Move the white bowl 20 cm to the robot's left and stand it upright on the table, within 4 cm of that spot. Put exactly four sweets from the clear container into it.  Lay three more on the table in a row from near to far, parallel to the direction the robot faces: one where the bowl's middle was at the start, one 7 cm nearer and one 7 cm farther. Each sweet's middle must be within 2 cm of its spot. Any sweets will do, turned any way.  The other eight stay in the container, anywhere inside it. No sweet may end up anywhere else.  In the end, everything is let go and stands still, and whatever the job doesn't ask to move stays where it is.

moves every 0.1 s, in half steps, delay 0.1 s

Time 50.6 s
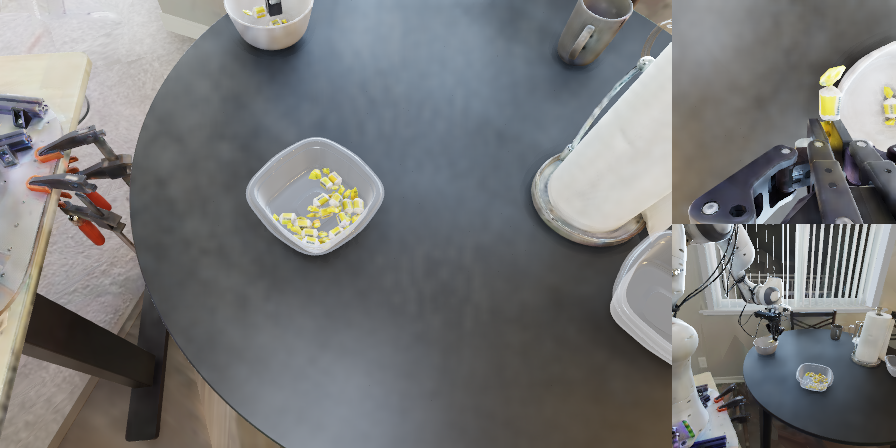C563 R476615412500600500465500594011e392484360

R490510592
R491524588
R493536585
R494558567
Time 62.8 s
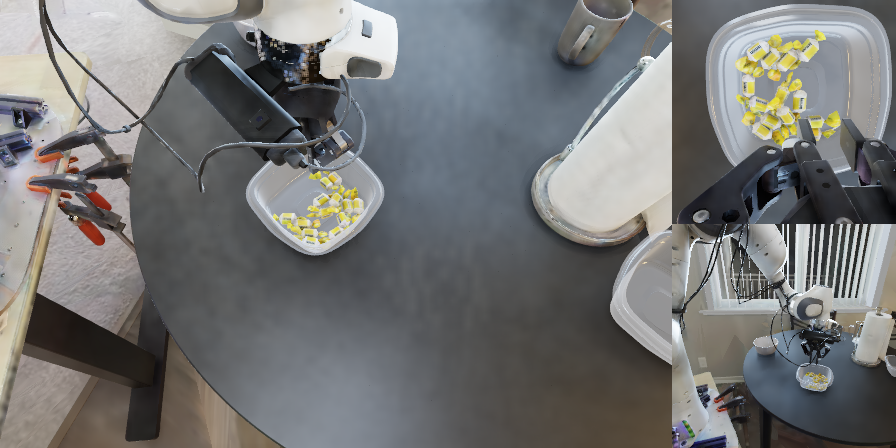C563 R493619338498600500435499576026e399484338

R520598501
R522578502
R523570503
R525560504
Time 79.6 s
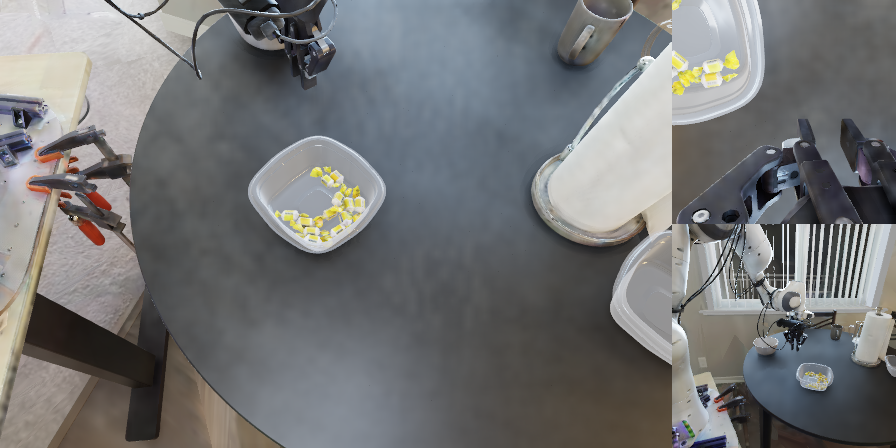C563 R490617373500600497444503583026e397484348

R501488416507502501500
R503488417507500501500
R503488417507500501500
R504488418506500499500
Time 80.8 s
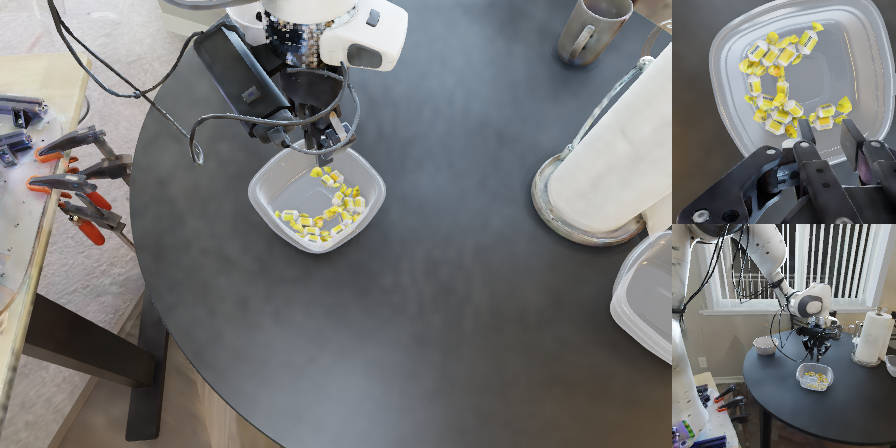C563 R496616339501600497449503586026e398484339

R506498479506498502500
R504500483506496502500
R504500483507496503500
R505500484507496503500
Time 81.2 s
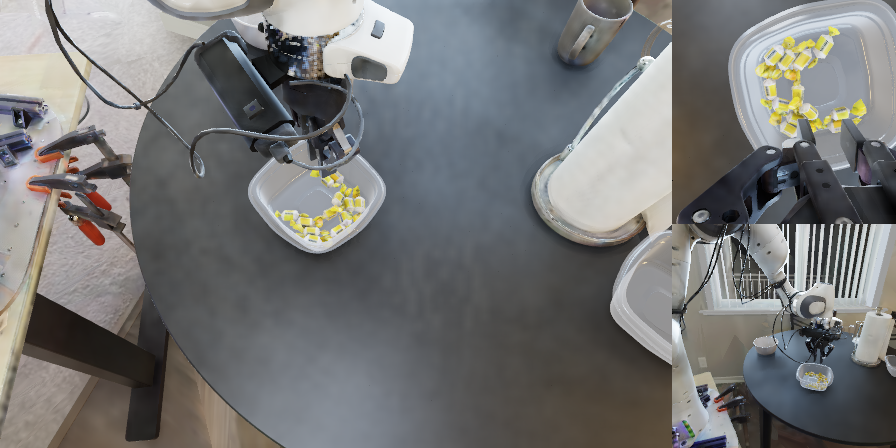C563 R497616335501600497449503586026e399484338

R505500484507498503500
R504498485507498503500
R502498491507498503500
R500498497507496503500
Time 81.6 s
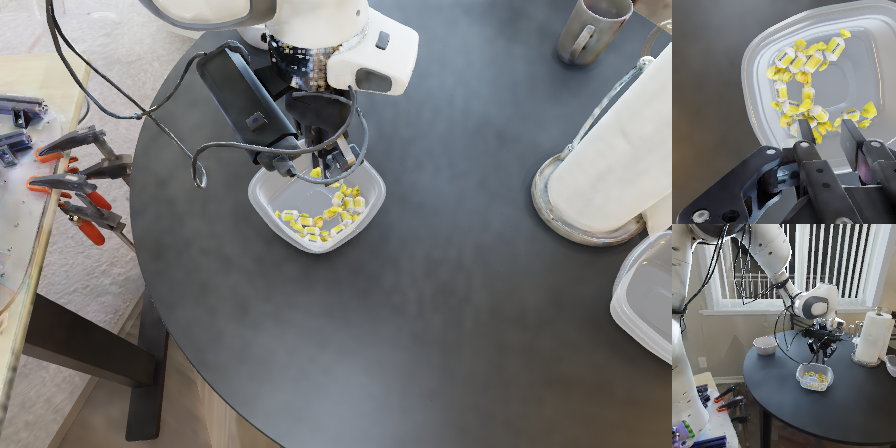C563 R498616332501600497450503586026e399485337

R499498502506496505500
R497498503506496505500
R496498505506496505500
R496498505506496505500
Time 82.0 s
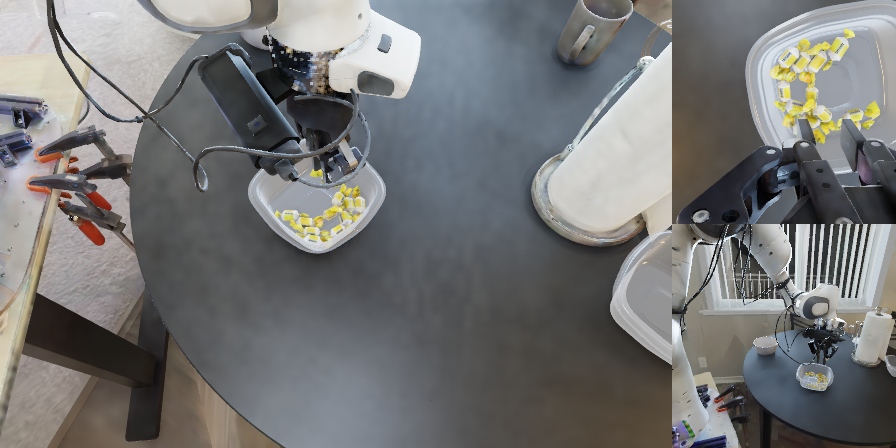C563 R499616332501600497449503586026e399485337

R495498503505498504500
hold
hold
hold
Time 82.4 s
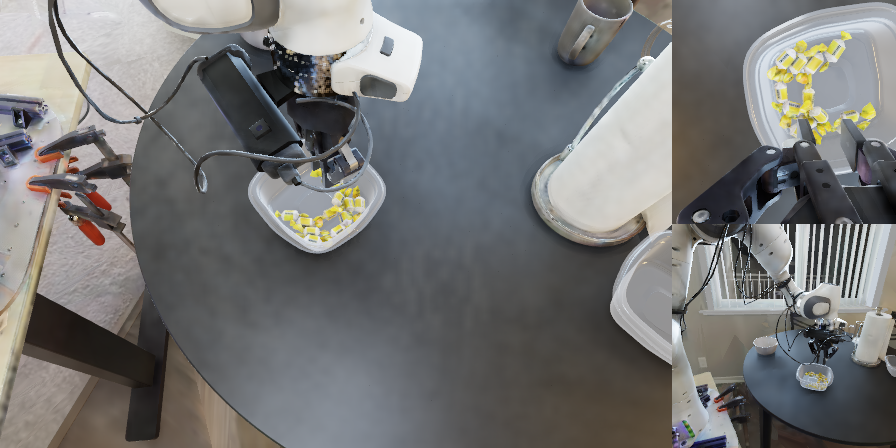C563 R498616332500600499448501586026e400485337

R499500504
hold
hold
hold
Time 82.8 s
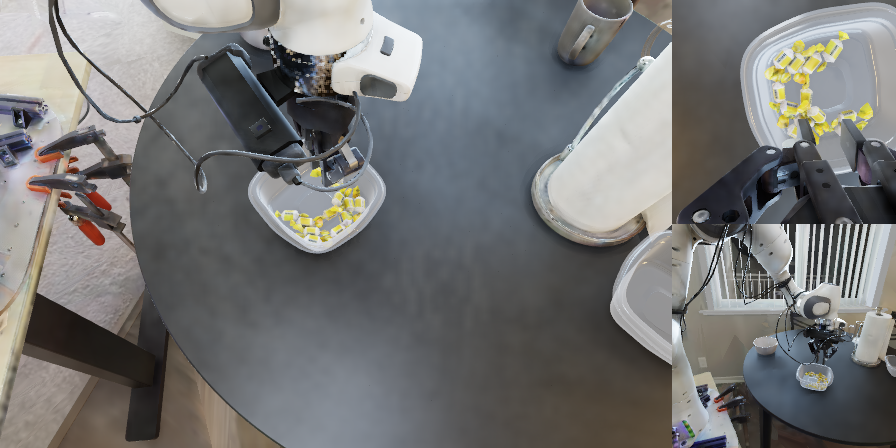C563 R498616332500600500448500585026e400485336

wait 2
R501520498
R503540497
R505562497500504500500
R511578496
R515586497501504496500
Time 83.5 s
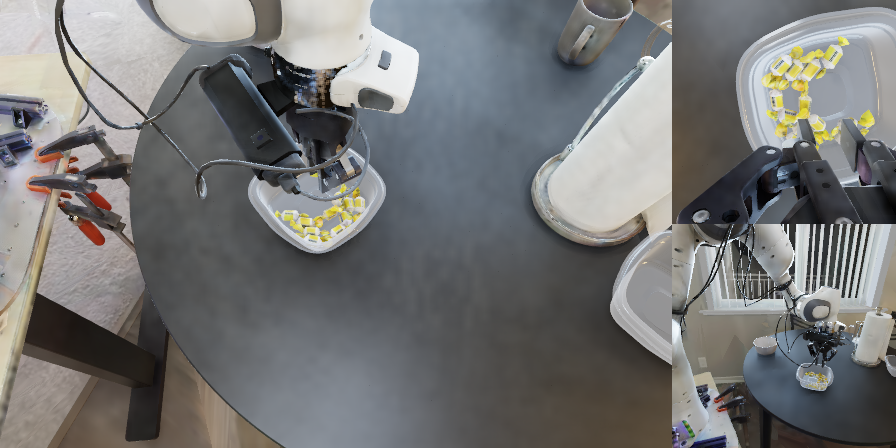C563 R497620332498600500449499586026e402486336

R517586495499504494500
R515564497499504494500
R517554498499502494500
R516546500499502494500
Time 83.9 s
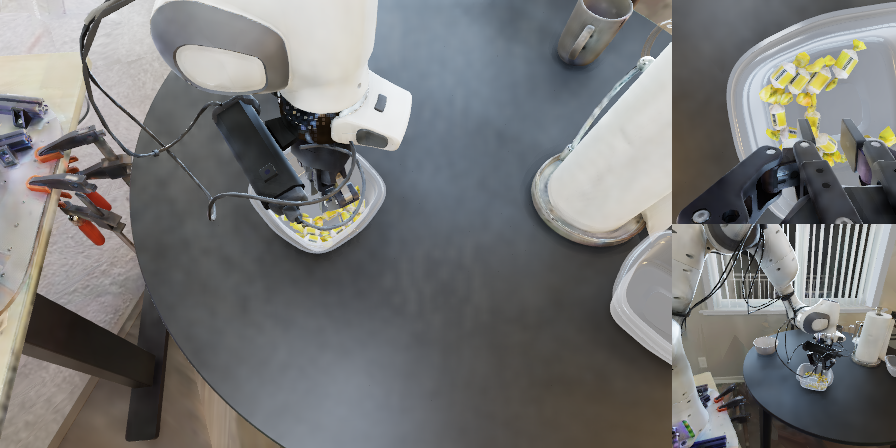C563 R497632331497600500450499586026e408491336

R516540500499502494500
R513536500499502494500
R513530500499502494500
R513524500499502494500
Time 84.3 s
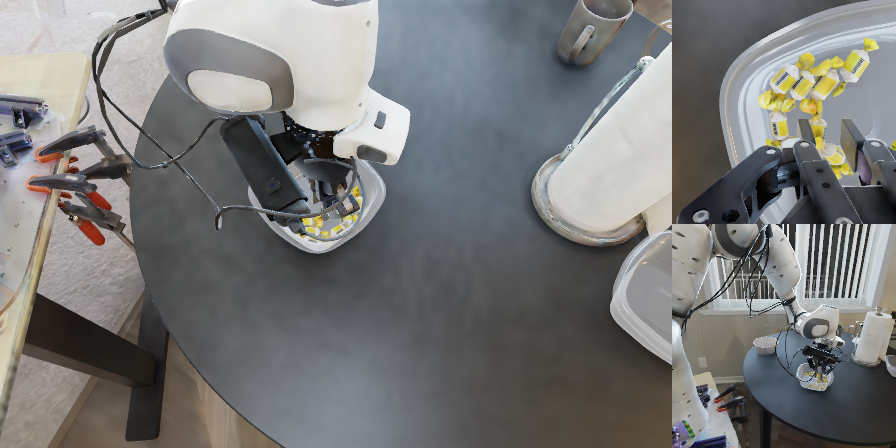C563 R497637331497600500450498587026e412494336

R513518500499502494500
R511516499499502494500
R510516500498502493500
R507516501498502493500
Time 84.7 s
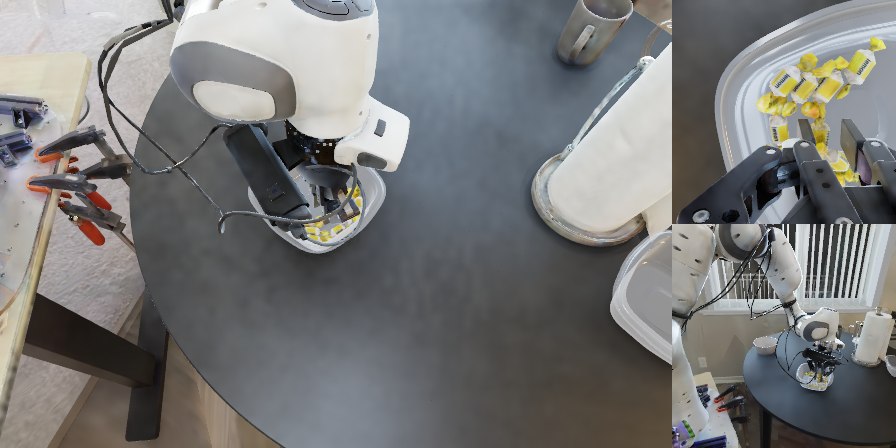C563 R498640331497600500450498587026e413496336

R506516502499500494500
R503516503499500494500
R502516504499502494500
R504512501499502494500
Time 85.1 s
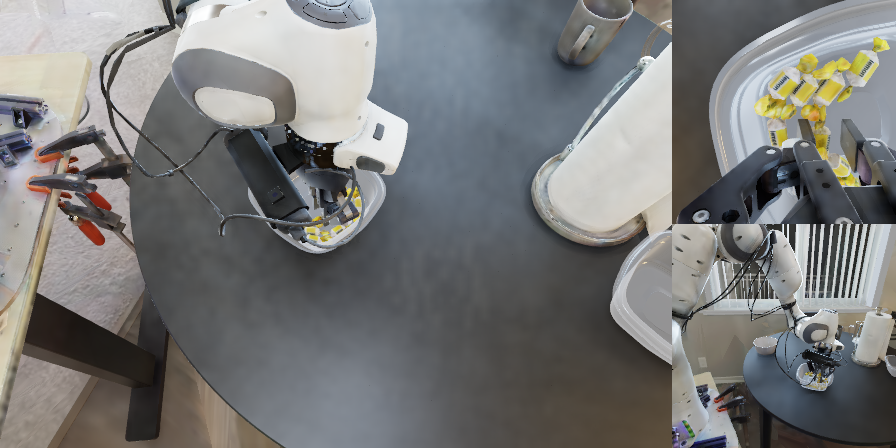C563 R497642332497600500450498587026e414497336

R504508501499502494500
R506504499498502493500
R506502499498502493500
R506502499498502493500
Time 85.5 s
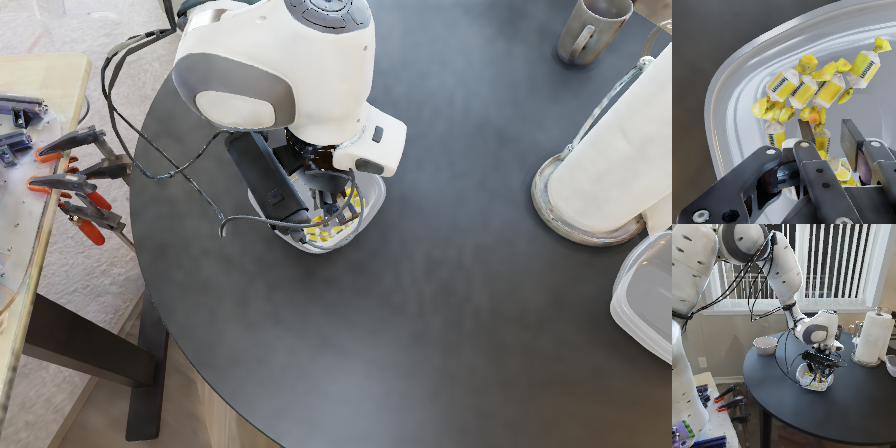C563 R498643332498600500450498587026e414497336

hold
R496502502
R494502501
R494500501
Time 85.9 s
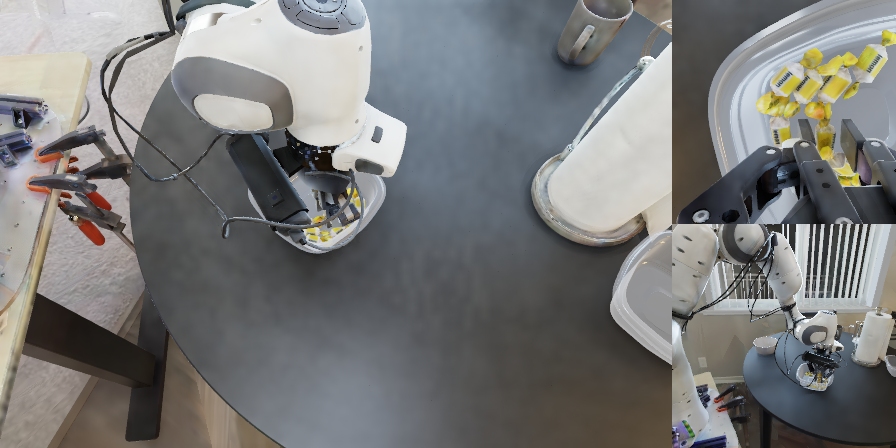C563 R498643332500600500451500587026e415497336

R496498502
R499496502
R500496500
R500496497
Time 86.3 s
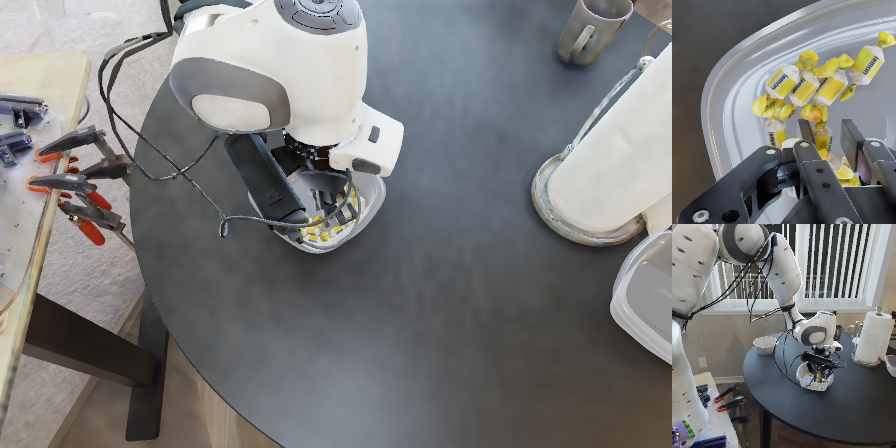C563 R498644332500600500451500587026e415497336

R498494496
R499496494
R499496494
R498496496
R500496497
R498496499
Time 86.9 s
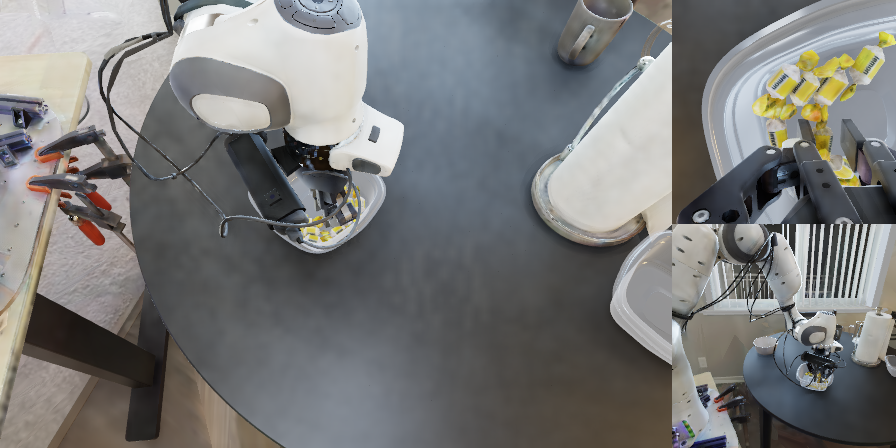C563 R498644332500600500451500587026e415497336

hold
hold
hold
hold
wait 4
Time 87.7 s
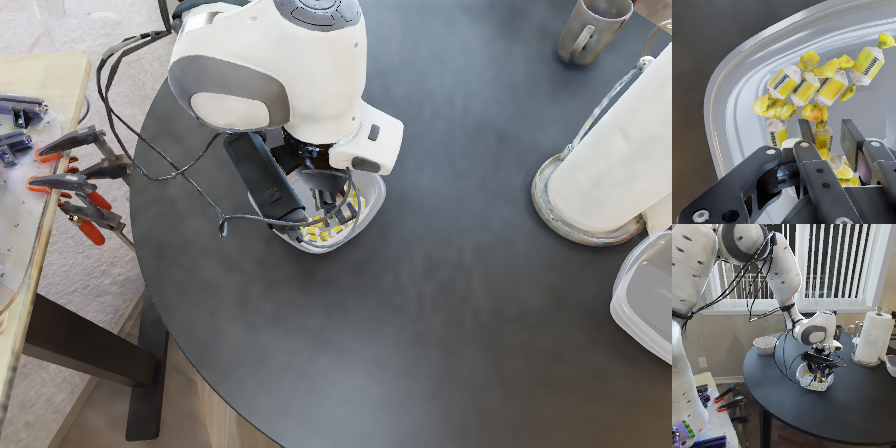C563 R498643332500600499451501587026e414497336

R500500500502500501474
R500500500502500501474
R500500500502500501477
R500500500502500501487
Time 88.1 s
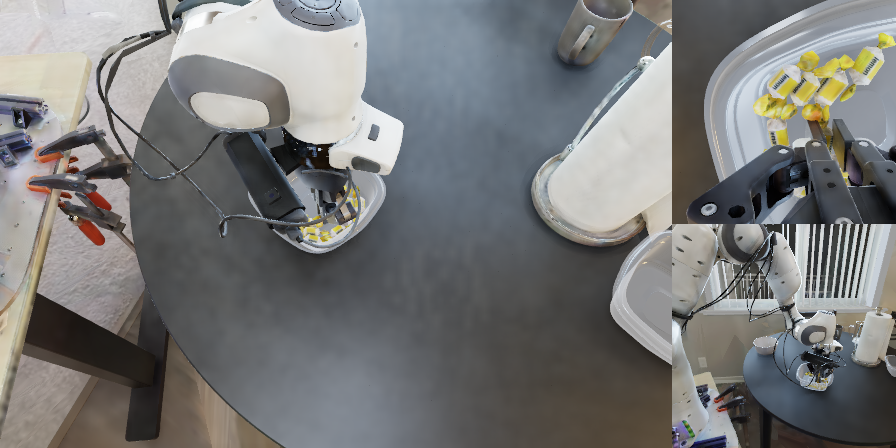C563 R498643332500600499451501587013e414497336

R500500500502500501488
R500500500502500501488
hold
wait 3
R502480501
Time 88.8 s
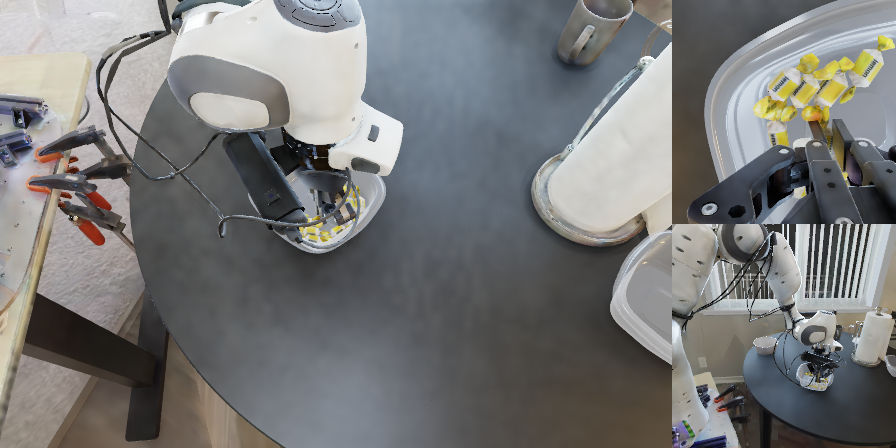C563 R498643332500600500451500587013e414497336

R503462503
R505428504
R503400503
R503382503
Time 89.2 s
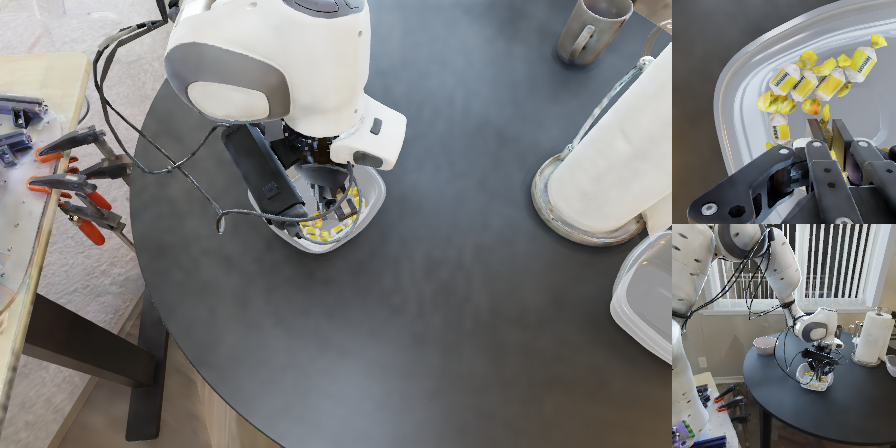C563 R498638332499600500451500587013e412494336

R500374500
R496390499
R494410498
R493448497
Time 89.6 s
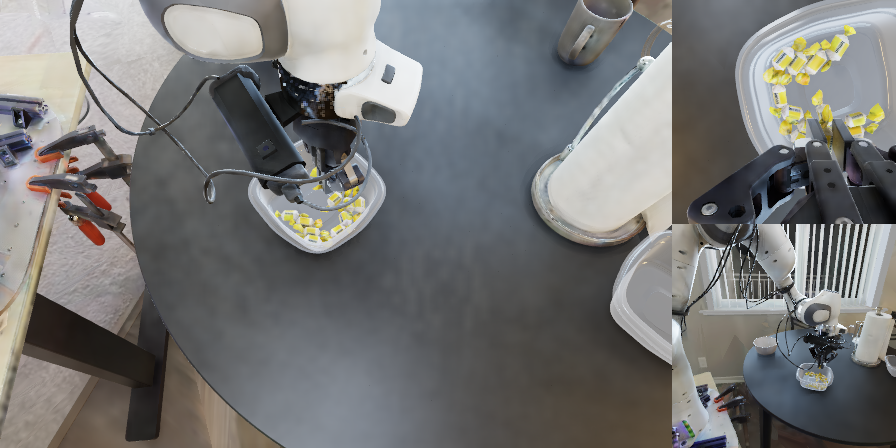C563 R499620332500600501451499587013e403487336

R493480497
R494500495
R494508495
R497508495
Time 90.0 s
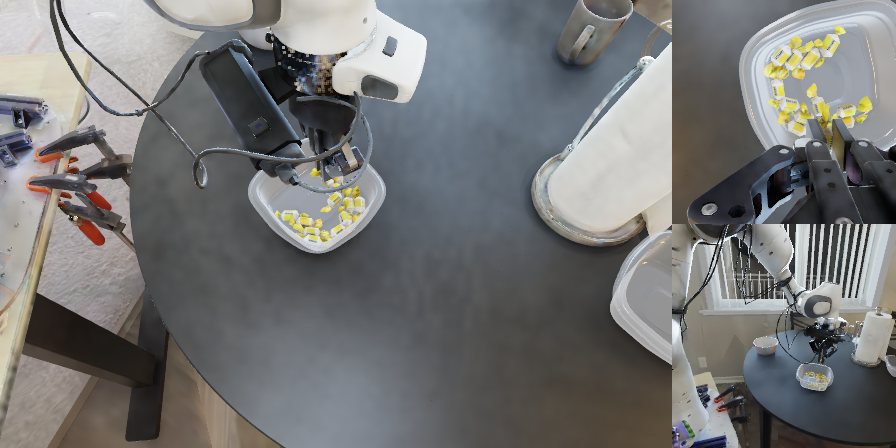C563 R499615332500600501451499587013e399485336

R498508496
R501506496
R503504497
R504502498
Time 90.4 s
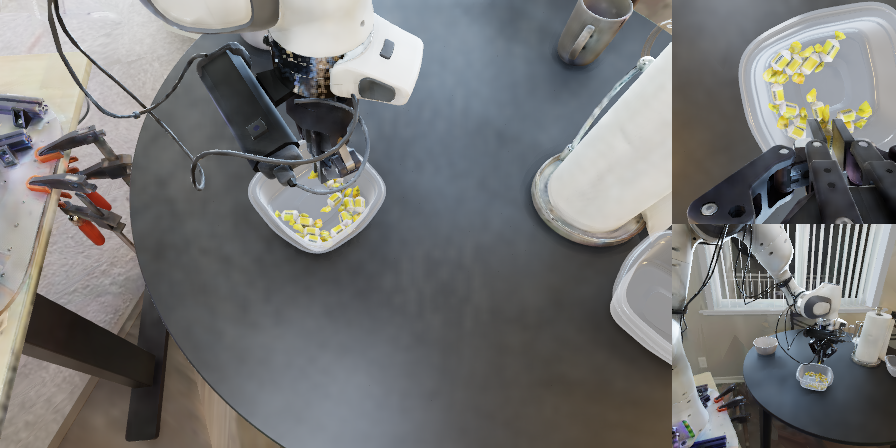C563 R498615332499600501451499587013e400485336

R506502499
R504502501
R504502501
R504502501
R504502501
hold
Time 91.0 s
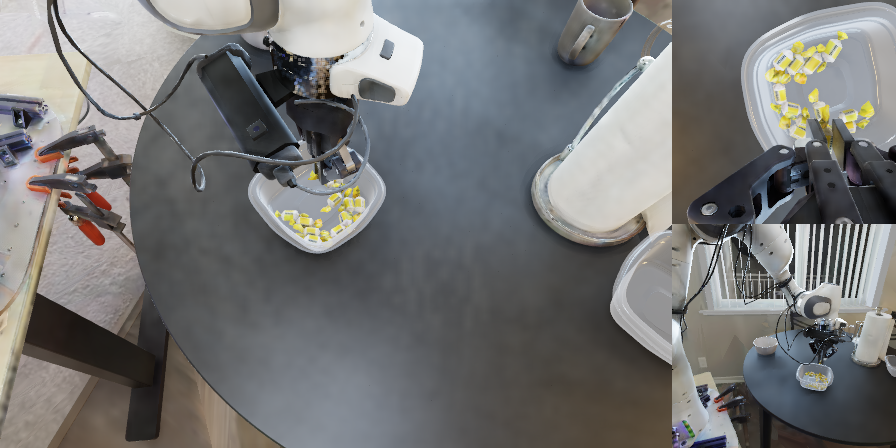C563 R498615332500600500451500587013e400485336

hold
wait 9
R494500523
R488500547
R481500572
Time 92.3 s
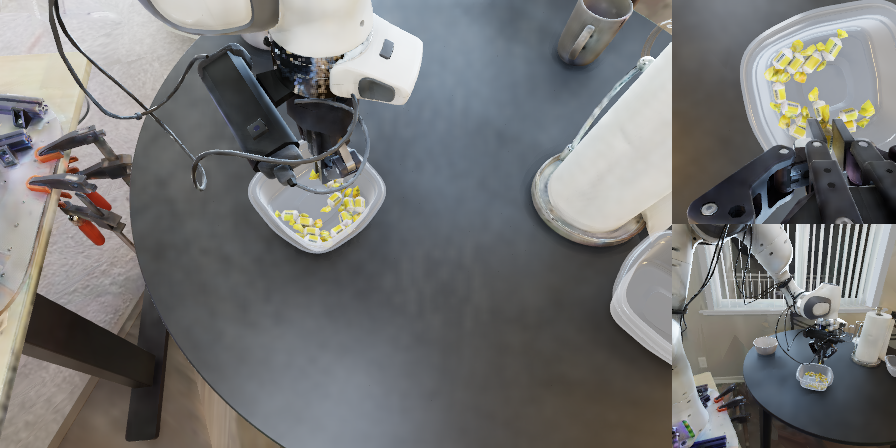C563 R498616333500600500451500587013e400485337

R475498585
R470496591
R467492592
R464488589
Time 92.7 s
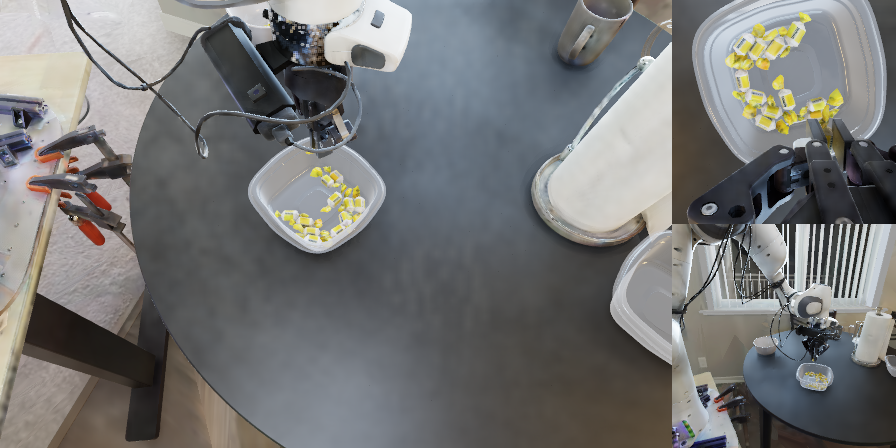C563 R496617345499600500451500587013e399485340

R464484586
R462484585
R462484585
R462484585
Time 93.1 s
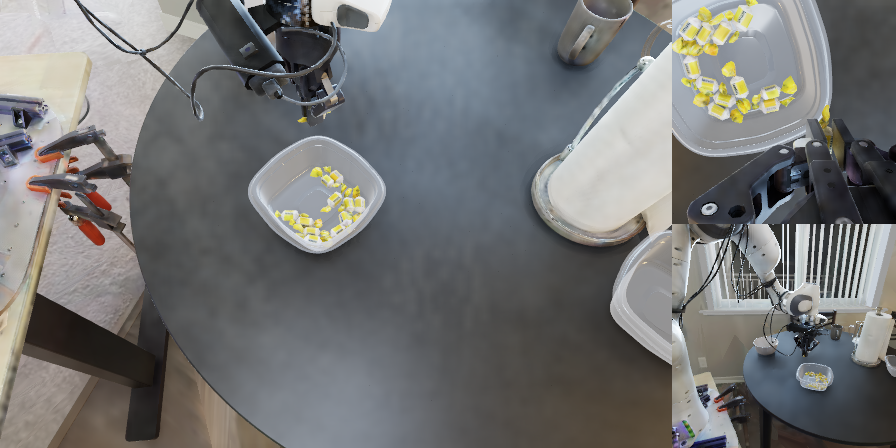C563 R493618358499600500451500587013e398484344

R463484584
R465486585
R465486585
R465486585
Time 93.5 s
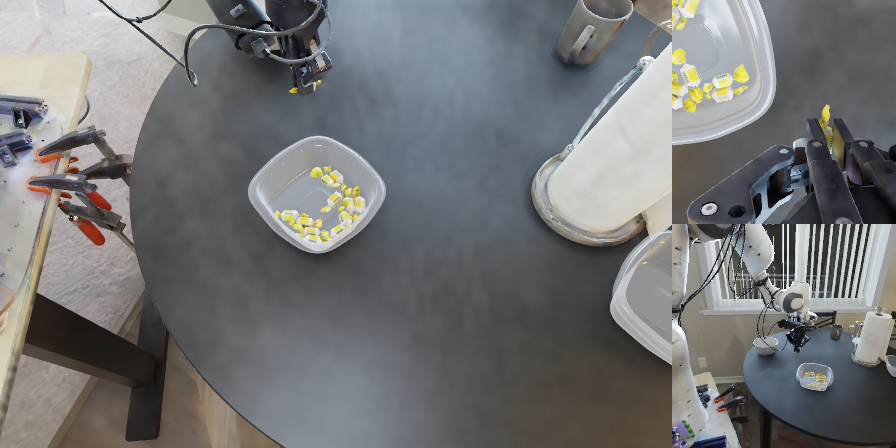C563 R489617372500600500451500587013e396484347

R463486584
R466486583
R467486582
R469486583
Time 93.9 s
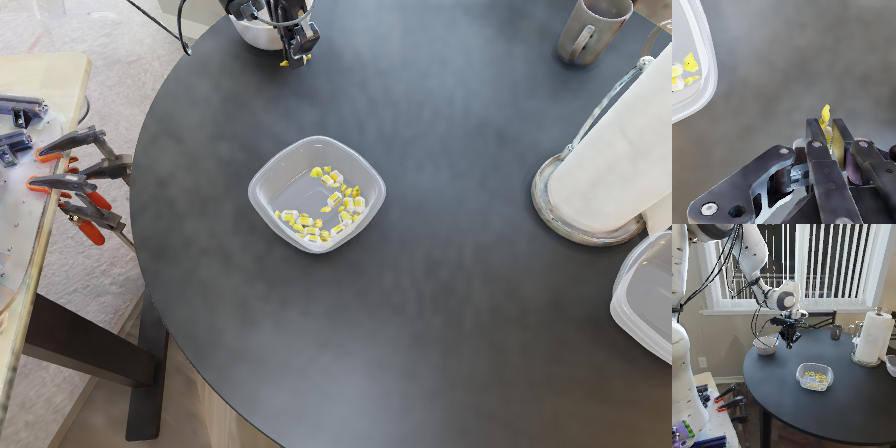C563 R485617385500600500451500587013e395484350

R471486584
R474486587
R476486586
R478488588
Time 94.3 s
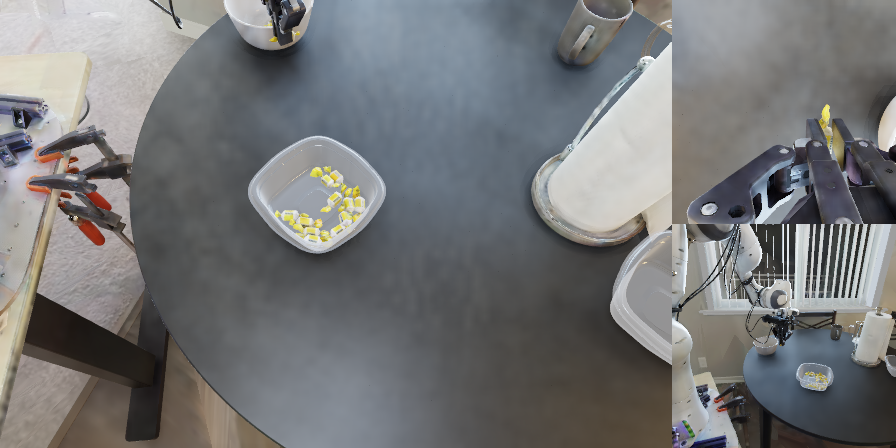C563 R480617398500600500451500587013e394484354

R481490587
R481494590
R481498590
R481502590
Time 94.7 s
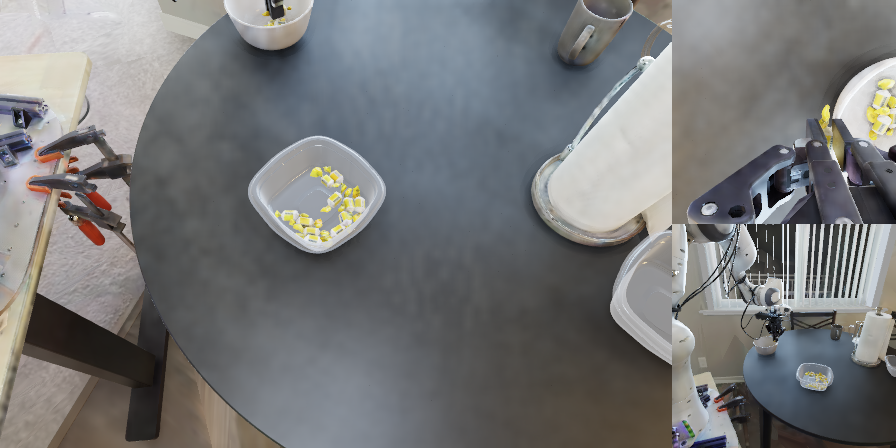C563 R477616411502600501451500587013e393484357

R480506589
R481518585498500506490
R482530580496500505490
R487550564495500506490
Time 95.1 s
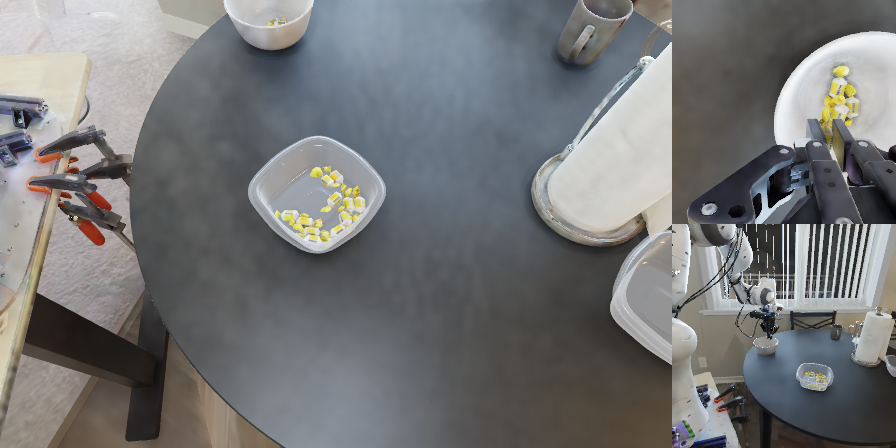C563 R473617424503600501451500587013e394486362

R491566549498500506490
R500554531
R506554518
R511548512
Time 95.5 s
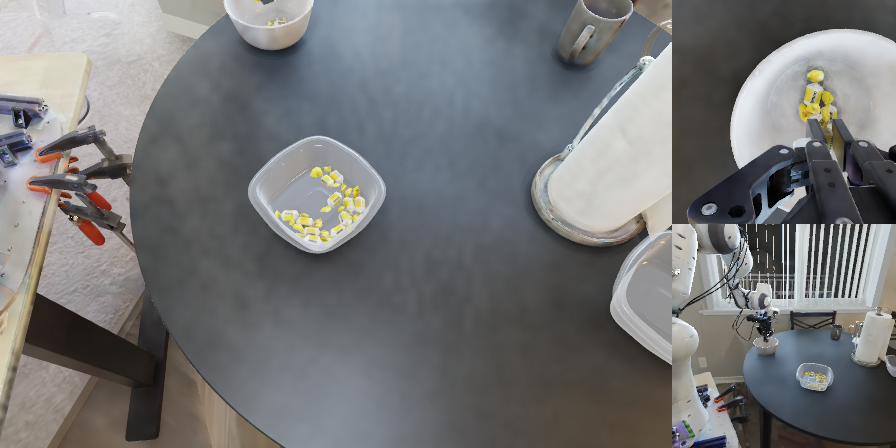C563 R470625430501600500450501587013e398491366

R511540509
R509538508
R509532508
R509528505
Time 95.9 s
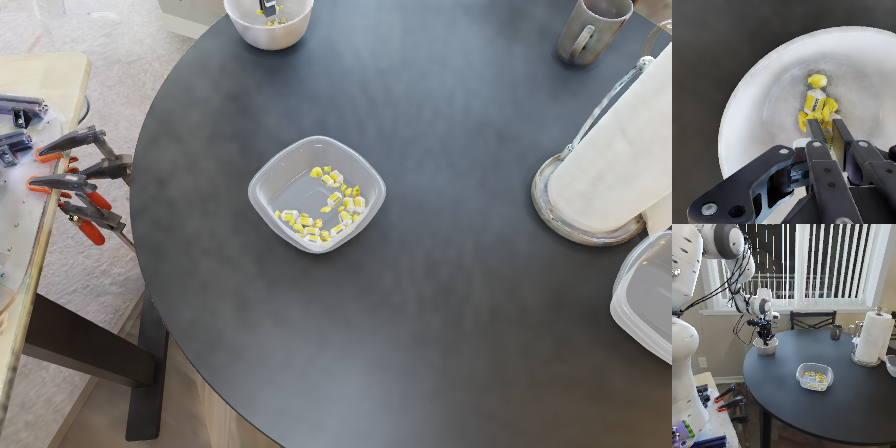C563 R470632431500600500450500587013e401494368

R509522505
R509520505
R509518505
R510518503
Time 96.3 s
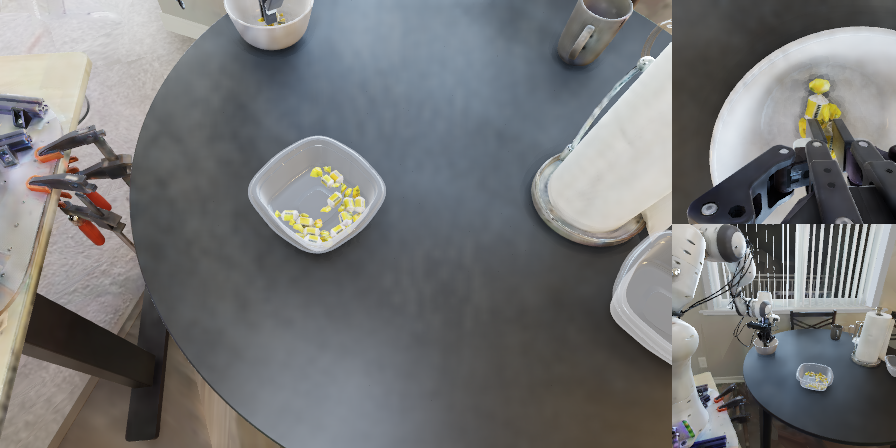C563 R470635431500600500450500587013e403496369

R510518503
R510514503
R509508505
R509504505
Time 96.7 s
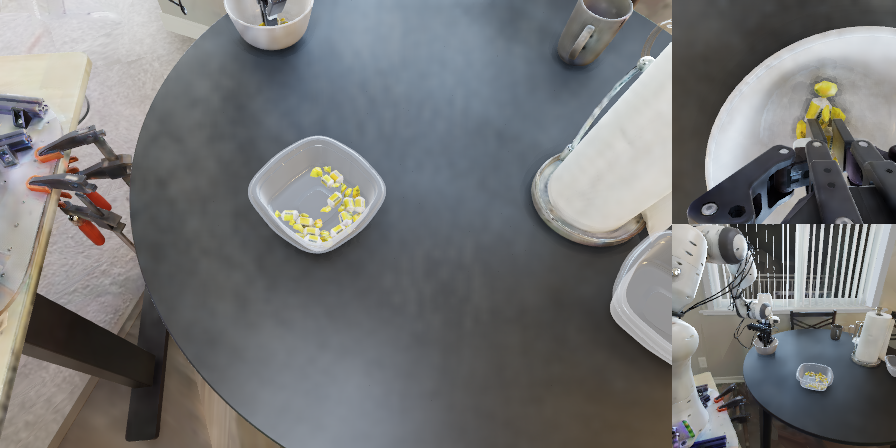C563 R470638431500600500450500587013e404497370

R509500505
R509500505
R507500503
R504500501
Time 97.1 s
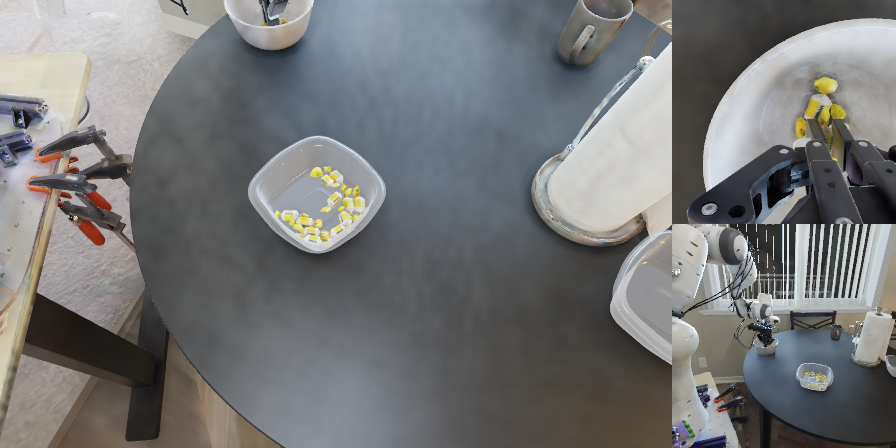C563 R471638432500600501450500587013e404498370

hold
hold
R498500496
R497498497
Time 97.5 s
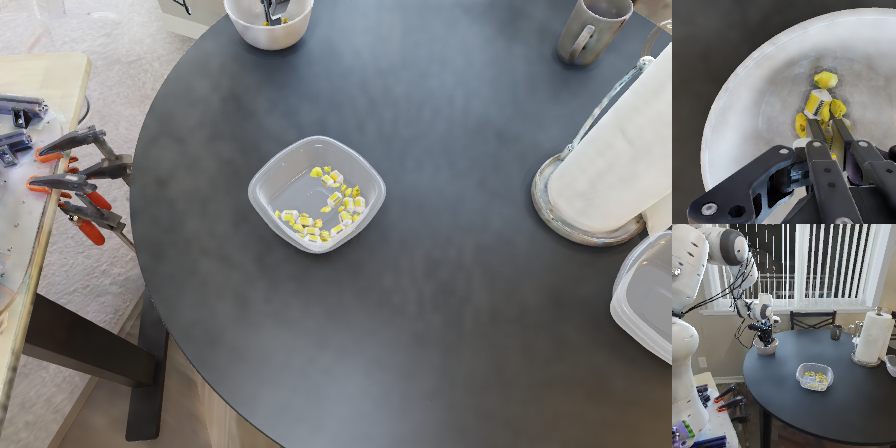C563 R472638432501600501451500587013e405498370

R497498497
R497498497
hold
hold
hold
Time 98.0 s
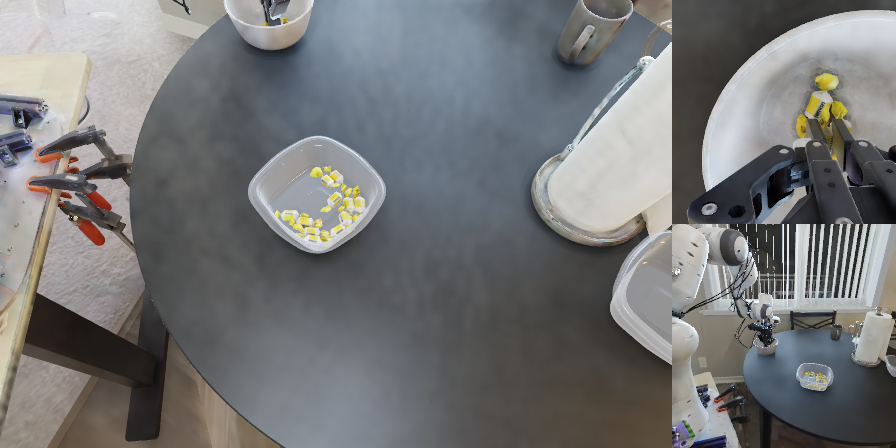C563 R472638432500600500451500587013e405498370

R498496499500500500514
R498494499500500500513
R498474499500500500513
R498456499500500500505
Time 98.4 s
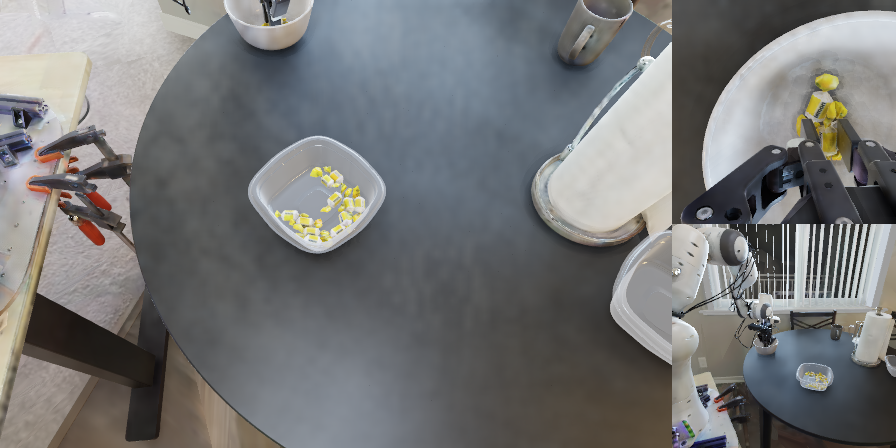C563 R472638432500600500451500587023e404498370

R498416496
R498380493
R499378473
R500388456502496501500
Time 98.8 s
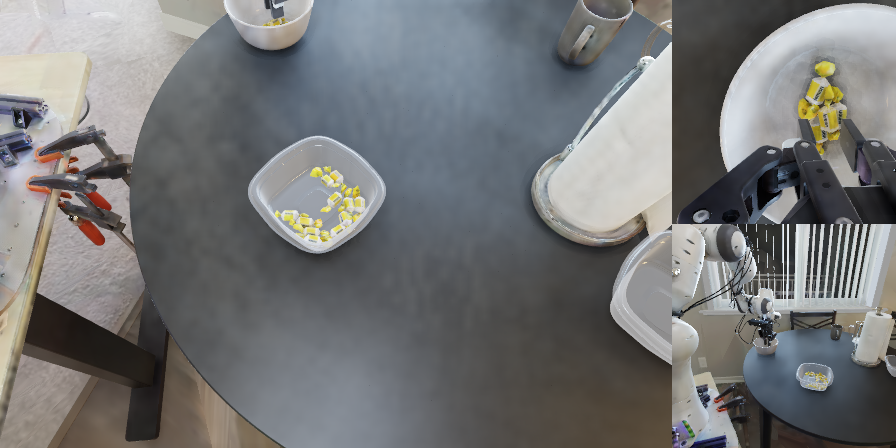C563 R473629431501600499451501587026e402495368

R500420433503494503500
R497450418503492503500
R494476408505492504500
R493488407505492504500
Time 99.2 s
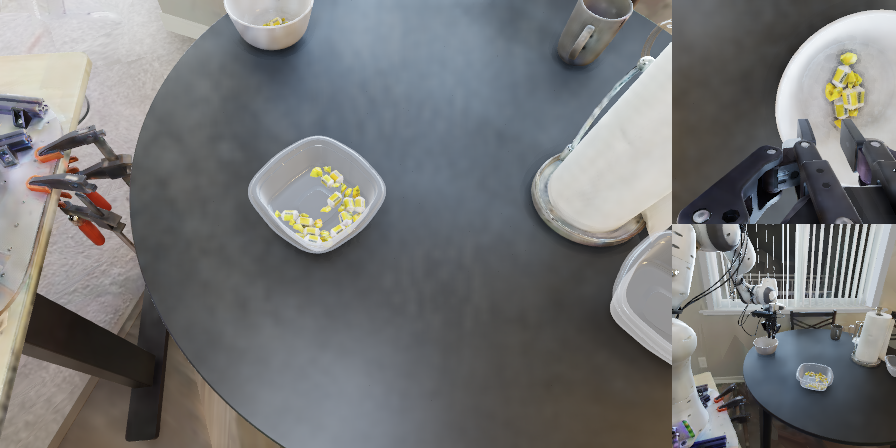C563 R478617423502600498450503587026e397488362

R494492408505492504500
R498492411506492502500
R499492412507492501500
R502492412507492501500
